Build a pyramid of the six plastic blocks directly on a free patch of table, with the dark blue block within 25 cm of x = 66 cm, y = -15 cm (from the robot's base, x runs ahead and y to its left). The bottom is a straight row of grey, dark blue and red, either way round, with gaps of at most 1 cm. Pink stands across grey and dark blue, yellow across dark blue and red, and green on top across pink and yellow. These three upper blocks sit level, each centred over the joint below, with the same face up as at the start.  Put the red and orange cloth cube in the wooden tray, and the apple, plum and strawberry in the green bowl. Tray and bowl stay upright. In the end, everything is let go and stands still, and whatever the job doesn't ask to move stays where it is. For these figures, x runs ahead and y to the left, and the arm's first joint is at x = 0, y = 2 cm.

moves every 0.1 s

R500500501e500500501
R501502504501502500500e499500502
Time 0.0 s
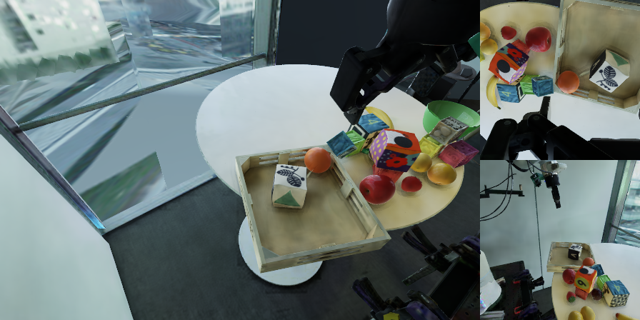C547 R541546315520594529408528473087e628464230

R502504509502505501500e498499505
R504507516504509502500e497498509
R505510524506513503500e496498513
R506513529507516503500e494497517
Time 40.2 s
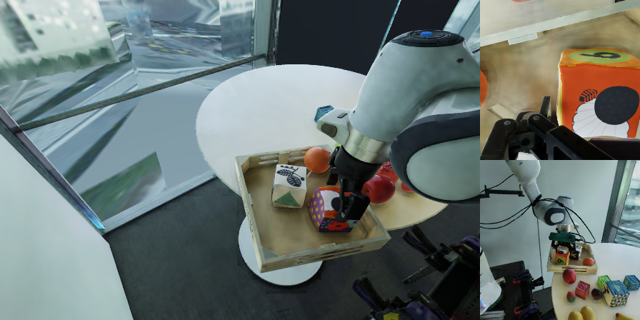C547 R549614325500600501494501400087e610468266

R519451502499491500500
R528452505499486499500
R526464504499488499500
R521477501499492499500
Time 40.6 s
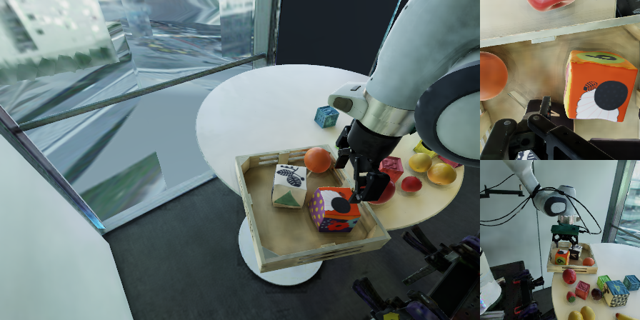C547 R553603327499600501502501400087e617465260

R516488497499495499500
R513495494499497499500
R512498494498497499500
R511497495498497500500
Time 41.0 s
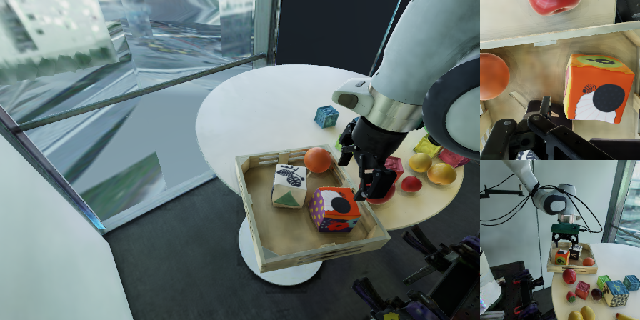C547 R554602327500600501505501400087e619465259

R509496496
R506495498
R503496498
R500498498
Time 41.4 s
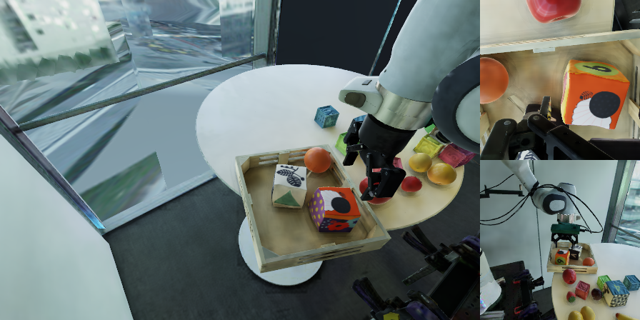C547 R557600327500600500507500400087e620464257

R498500498
R498501499
R498502500
R498501500
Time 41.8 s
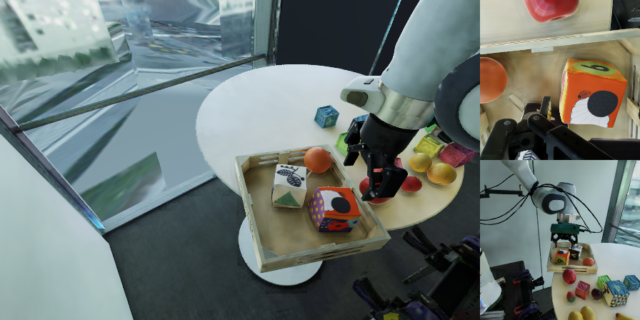C547 R557600326499600500506500400087e621464257

R498501500
R498501500
R498501500
R498501500
R498501500
R504503505500499499500e499501503
R520507515500496499500e500501506
R541513528500492499500e502501510
R562518538501489500500e504501513
R574521541501487500500e505502514
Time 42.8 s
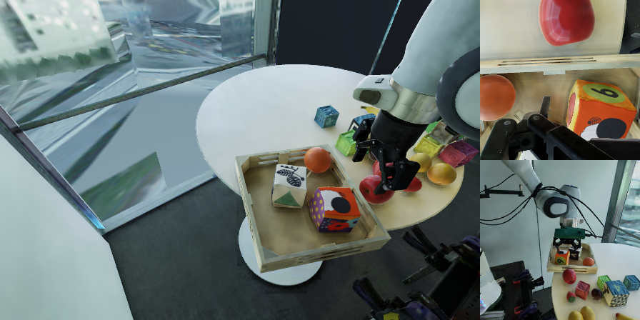C547 R568603333500600499514499401087e622464259

R573520536502488500500e505502513
R555516526502490500500e504501510
R531510515502493500500e502501506
R511505507502496500500
